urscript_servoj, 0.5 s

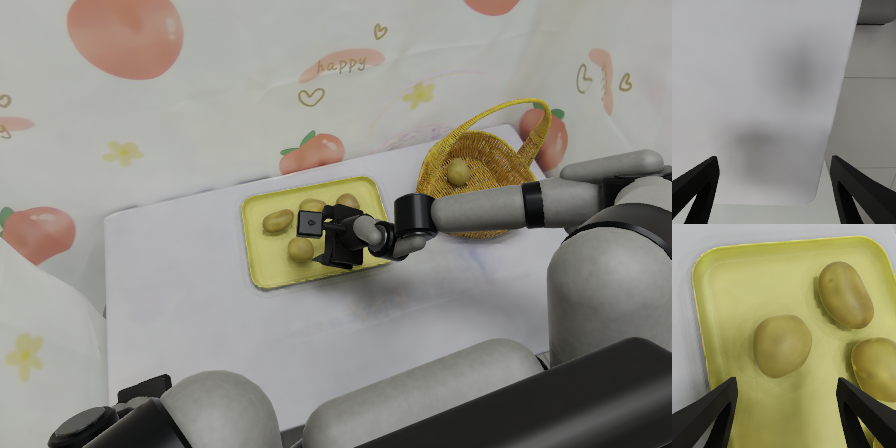R joints -44 51 -78 -118 32 29 2, 373 -13 69, 38 53 -76, 91 -36 21, 64. L joints -53 105 -100 -136 -16 23 -35, 152 314 68, 0 0 -100, -100 0 0, 70. Camera 23 76 822, 44 -16 -88, -33 -94 0
servoj([-0.7634, 0.8890, -1.3651, -2.0578, 0.5499, 0.4978, 0.0341]) # right
rq_move(75) # right
servoj([-0.9294, 1.8381, -1.7456, -2.3699, -0.2813, 0.4089, -0.6029]) # left
rq_move(58) # left

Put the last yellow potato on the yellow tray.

servoj([-0.7397, 1.4988, -1.3855, -2.3319, 0.8393, 0.2118, 0.0802]) # right
rq_move(71) # right
